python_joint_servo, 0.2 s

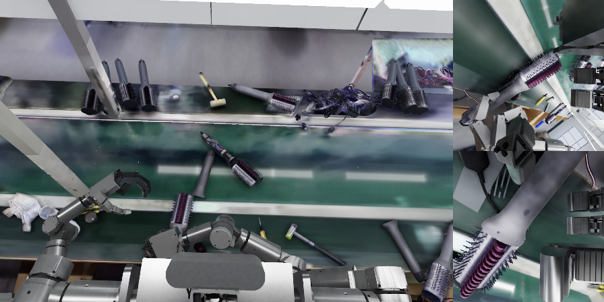R joints -91 129 -155 66 32 -51 97, 206 189 70, 32 -7 -95, -14 -99 3, 55, tips -59 -59 141, -72 -121 139, -49 -141 138, -6 -90 65. L joints -71 -54 -106 91 -144 -67 -118, 336 313 190, -53 -66 -53, 83 -55 -14, 66, tips -58 75 134, -70 147 128, -49 175 130, -11 105 32. Camera -14 -9 1227, 48 -1 -87, 3 -100 2
right.servo_j([-1.588, 2.260, -2.713, 1.145, 0.567, -0.898, 1.685])
right.gripper.move(0.055)
right.move_thumb(-0.059, -0.059, 0.141)
right.move_index(-0.072, -0.121, 0.139)
right.move_middle(-0.049, -0.141, 0.138)
right.move_ring(-0.006, -0.090, 0.065)
left.servo_j([-1.231, -0.940, -1.857, 1.586, -2.505, -1.169, -2.057])
left.gripper.move(0.066)
left.move_thumb(-0.058, 0.075, 0.134)
left.move_index(-0.070, 0.147, 0.128)
left.move_middle(-0.049, 0.175, 0.130)
left.move_ring(-0.011, 0.105, 0.032)

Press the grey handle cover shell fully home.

right.gripper.move(0.057)
right.move_thumb(-0.059, -0.060, 0.141)
right.move_index(-0.072, -0.120, 0.139)
left.gripper.move(0.067)
left.move_index(-0.069, 0.146, 0.128)
